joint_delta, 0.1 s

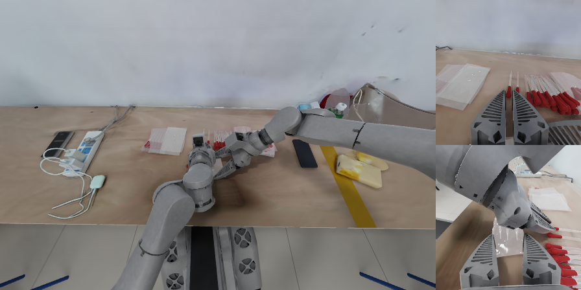R joints -1 -64 -97 -93 42 -1 51, 328 -88 20, -1 72 -69, 100 1 0, 81. L joints 64 -6 35 -105 -33 52 55, 447 -51 22, 78 -3 -62, -4 -100 0, 18. Base. Camera 79 -75 566, 55 -7 -83, -16 -99 -2

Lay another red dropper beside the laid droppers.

R500500500500500500500497 L505489496465494536522502 B500500500
